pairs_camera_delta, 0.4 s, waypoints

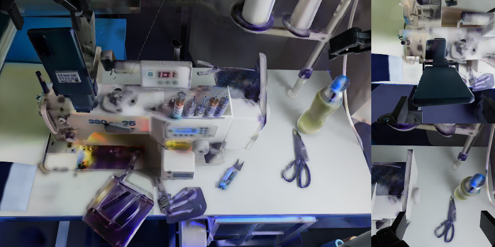R 329 -135 575, -8 8 99, 100 -2 8, 88. L -226 -161 487, -7 52 85, 100 -1 9, 87. Camera 825, 7 -55 -83

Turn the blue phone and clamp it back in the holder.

L: position x=-4 y=+21 z=+34 rotation rx=+1.3 ry=-0.2 rz=+0.2 grip=+1
